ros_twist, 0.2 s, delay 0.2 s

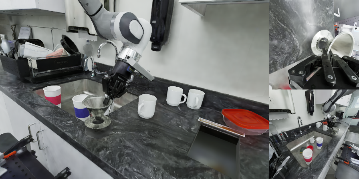R 392 -122 244, -53 8 -84, -82 18 54, 5. Camera 21 -470 498, 79 49 -36, 55 -83 8

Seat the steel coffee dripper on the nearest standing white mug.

twist: {linear: {x: -0.002, y: 0.001, z: 0.000}, angular: {x: 0.00, y: -0.01, z: -0.01}}
gripper: {position: 0.000}
